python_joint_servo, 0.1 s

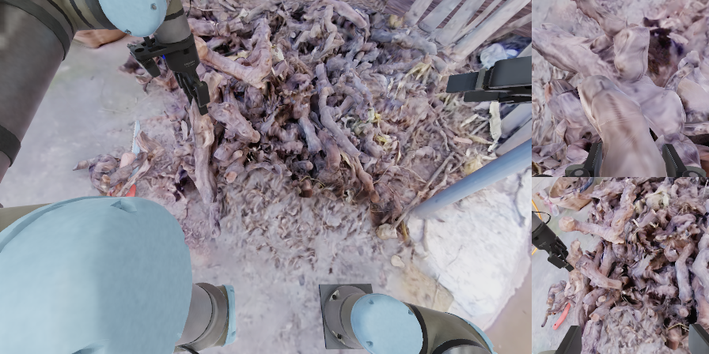R joints -104 -57 -105 -78 135 -12, 330 -288 580, 53 58 -61, 32 -81 -49, 88. L joints -84 -98 -83 -98 87 -124, 520 173 357, -15 -4 -99, 75 65 -14, 53. Camera 75 -6 803, 45 -1 -89, -1 -100 1
right.servo_j([-1.822, -1.002, -1.834, -1.369, 2.348, -0.214])
right.gripper.move(0.088)
left.servo_j([-1.461, -1.705, -1.452, -1.708, 1.515, -2.165])
left.gripper.move(0.053)

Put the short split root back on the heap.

left.servo_j([-1.461, -1.704, -1.459, -1.701, 1.515, -2.166])
left.gripper.move(0.014)
